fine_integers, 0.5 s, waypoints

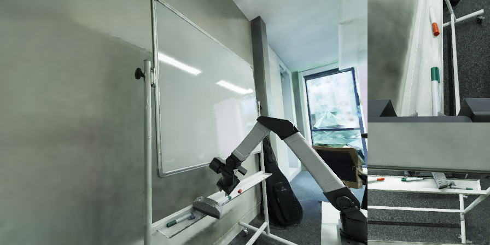R 475 -67 78, 38 -70 -60, -86 -3 -51, 31. Camera 39 686 392, 69 -72 10, -72 -70 -3
47540,-6694,7751,16894,-20670,13090,3130

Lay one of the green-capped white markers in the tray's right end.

49371,-9771,2638,17798,-19847,11493,3280
